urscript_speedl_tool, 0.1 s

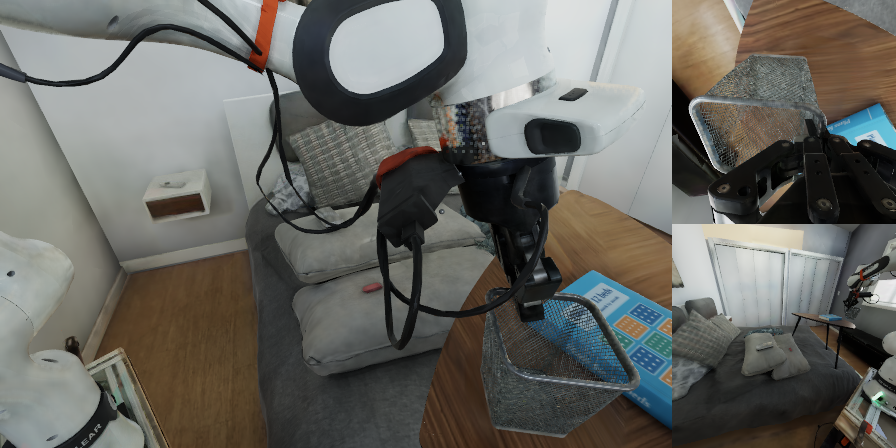R 177 265 259, 29 95 -13, 14 10 99, 5. Camera 393, -3 52 85, 100 6 0

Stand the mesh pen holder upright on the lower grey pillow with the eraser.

speedl(in_tool([-0.004, -0.001, -0.001, 0.00, 0.00, 0.00]), a=5)
rq_move(254)
